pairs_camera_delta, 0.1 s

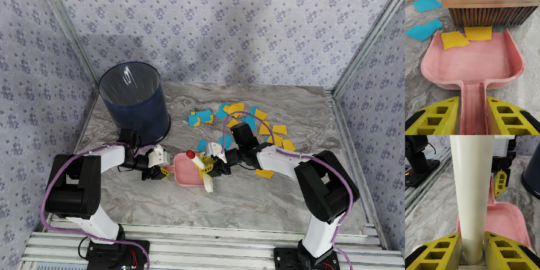R 4 114 860, -90 34 28, -14 -82 55, 23. L -135 130 920, 77 29 57, 10 83 -56, 25. Camera 884, -1 -55 -84

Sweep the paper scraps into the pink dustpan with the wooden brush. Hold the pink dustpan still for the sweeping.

R: position x=-7 y=-3 z=+6 rotation rx=-0.4 ry=+2.0 rz=-0.1 grip=-23 | L: position x=+0 y=+0 z=+0 grip=-25
